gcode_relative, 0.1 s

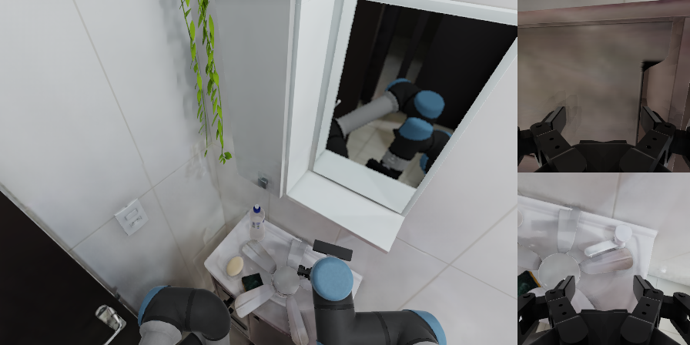R 328 -237 204, 30 -27 -92, -63 -78 2, 67. L 495 13 -243, 50 -83 -25, 14 -21 97, 85. Camera 91 36 958, 66 -23 -72, -33 -94 0

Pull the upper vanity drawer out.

T1 G91 G1 X5.5 Y-7.6 Z-15.3 A-0.4 B1.3 C-2.1 S54.0
T2 G91 G1 X-1.0 Y1.9 Z-0.6
